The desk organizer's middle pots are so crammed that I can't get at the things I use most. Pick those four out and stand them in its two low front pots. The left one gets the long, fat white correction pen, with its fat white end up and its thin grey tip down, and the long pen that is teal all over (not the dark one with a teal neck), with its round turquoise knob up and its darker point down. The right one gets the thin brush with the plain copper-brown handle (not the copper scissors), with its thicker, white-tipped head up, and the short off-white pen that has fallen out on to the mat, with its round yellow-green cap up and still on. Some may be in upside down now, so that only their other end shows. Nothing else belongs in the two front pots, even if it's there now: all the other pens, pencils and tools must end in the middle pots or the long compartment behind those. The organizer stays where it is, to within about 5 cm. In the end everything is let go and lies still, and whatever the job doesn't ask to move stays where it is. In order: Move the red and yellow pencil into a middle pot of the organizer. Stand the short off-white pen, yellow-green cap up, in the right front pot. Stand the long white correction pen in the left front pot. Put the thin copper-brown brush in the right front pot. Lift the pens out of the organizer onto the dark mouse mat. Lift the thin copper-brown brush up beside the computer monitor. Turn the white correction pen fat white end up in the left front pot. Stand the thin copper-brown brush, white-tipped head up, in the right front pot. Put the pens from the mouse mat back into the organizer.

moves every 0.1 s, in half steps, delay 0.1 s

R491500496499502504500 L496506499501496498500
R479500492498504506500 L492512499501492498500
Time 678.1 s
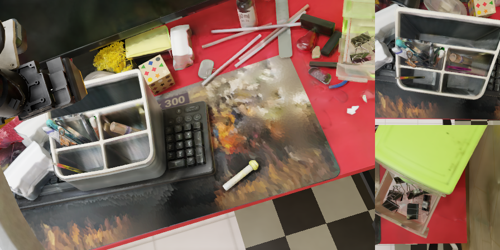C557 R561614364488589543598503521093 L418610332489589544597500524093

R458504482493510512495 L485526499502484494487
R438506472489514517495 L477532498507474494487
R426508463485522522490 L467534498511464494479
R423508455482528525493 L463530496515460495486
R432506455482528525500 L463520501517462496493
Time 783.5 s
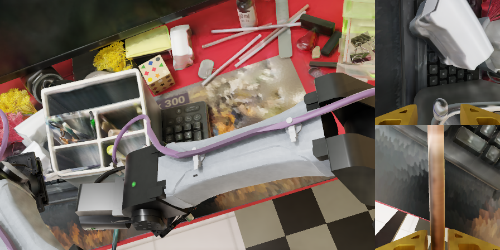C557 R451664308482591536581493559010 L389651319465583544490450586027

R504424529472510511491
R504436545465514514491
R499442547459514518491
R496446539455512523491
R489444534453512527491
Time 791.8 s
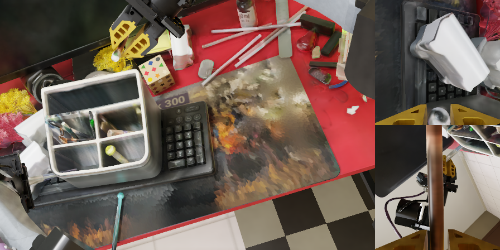C557 R441616352417541462555575462010 L381649317462582543489450586013

L487472478500506494490
L487472478500506494490
L489472479500508494490
L491470479502508494490
L493470480501508492490
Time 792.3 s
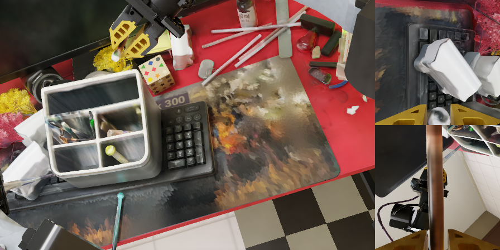C557 R441616352417541462555575462010 L375642312461582542489450586013

L495468485500510494490
L500466489500512494490
L511468500498518499490
L521470508497522503490
L533474519495530509490
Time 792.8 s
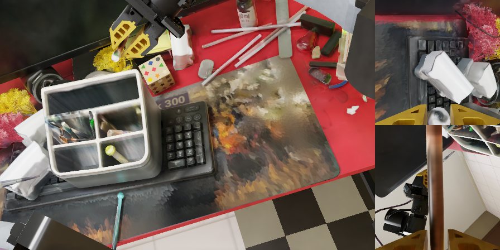C557 R441616352417541462555575462010 L372635310461582543494451587013

L542478529492538514490
L549476540490544520490
L551470541490548526490
L551468539489546530490
L548470536488546532490
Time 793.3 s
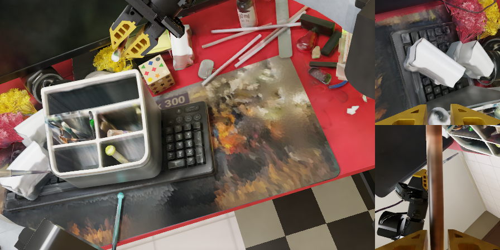C557 R441616352418541462555575462010 L379632318465580548521457588013

L545474534485546533490
L541478533485544535490
L539478532486544535490
L538474534488544536490
L537472533488544538490
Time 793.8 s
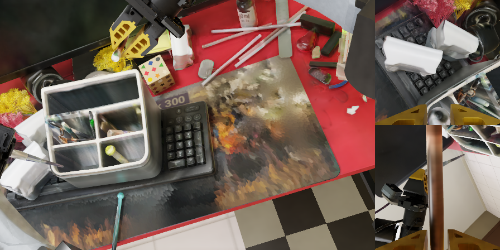C557 R441616352418541462555575462010 L388629327467579551552471580013

L533472536489544539490
L519474524495532530490
L513470522497528529490
L511466521499524530490
L515464527499526530490
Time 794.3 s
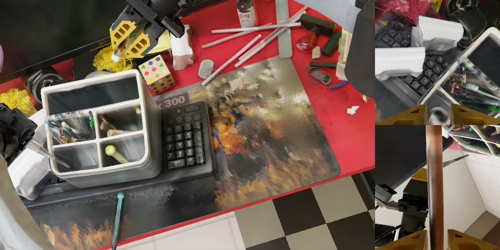C557 R441616352418541462555575462010 L394629332468580552572485568013

L508464523503520525490
L504462519504516523490
L502462518507514522490
L507462522507516522490
L505464521505516519490
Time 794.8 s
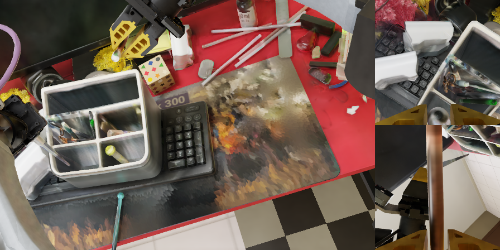C557 R441616352418541462555575462010 L397628334468579553581493559013

L505464521505514519490
L503464520505514519490
L502470516507510516490
L498474512506506511490
L495474509509502510490
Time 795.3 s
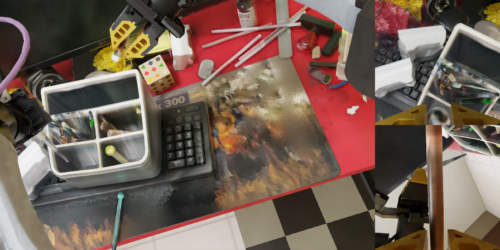C557 R441616352418541462555575462010 L398627336468578554585498553013

L495476509509502510490
L495476509509502510490
L495476509507502509490
L497478507508500507490
L498482506506500507490
